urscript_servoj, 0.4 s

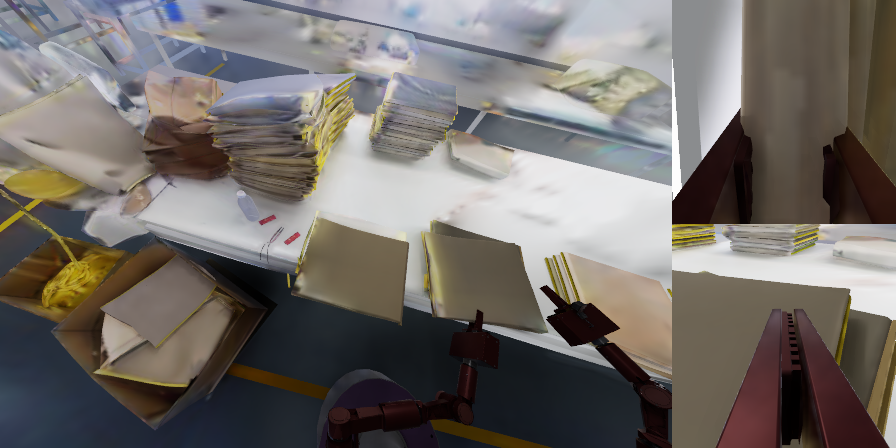R joints 129 -52 -74 -103 79 41 -38, 674 -454 173, 91 35 -23, 36 -93 0, 0. L joints 30 109 -8 -65 75 58 -4, 567 -214 106, 92 -40 -1, -1 0 -100, 17. Base. Camera 456 361 817, 50 -3 -87, 11 -99 9
servoj([2.2548, -0.9039, -1.2872, -1.7989, 1.3771, 0.7159, -0.6605]) # right
rq_move(255) # right
servoj([0.5318, 1.9087, -0.1420, -1.1313, 1.3056, 1.0086, -0.0667]) # left
rq_move(208) # left
set_base([0.000, 0.000, 0.0000])

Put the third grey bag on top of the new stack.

servoj([0.5894, 1.6756, -0.1812, -1.4368, 1.2925, 0.9866, 0.0207]) # left
rq_move(255) # left
set_base([0.000, 0.000, 0.0001])
